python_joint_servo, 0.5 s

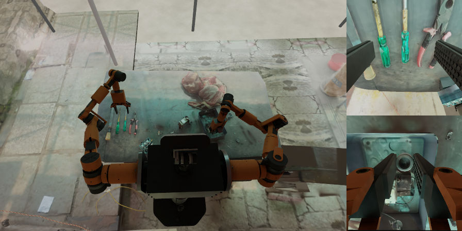R joints 158 -63 -144 -106 76 119 -126, 341 -247 85, 1 0 -100, -27 96 0, 21. L joints -144 -71 143 -63 -61 110 -34, 504 399 93, -35 0 -94, 1 -100 -1, 71. Camera -156 39 1322, 46 0 -89, -3 -100 -1
right.servo_j([2.757, -1.097, -2.513, -1.857, 1.327, 2.075, -2.197])
right.gripper.move(0.021)
left.servo_j([-2.509, -1.232, 2.490, -1.106, -1.056, 1.923, -0.599])
left.gripper.move(0.071)

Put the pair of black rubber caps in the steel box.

right.servo_j([2.649, -1.096, -2.475, -1.824, 1.208, 2.058, -2.292])
right.gripper.move(0.000)
left.servo_j([-2.507, -1.235, 2.493, -1.106, -1.055, 1.922, -0.596])
left.gripper.move(0.073)
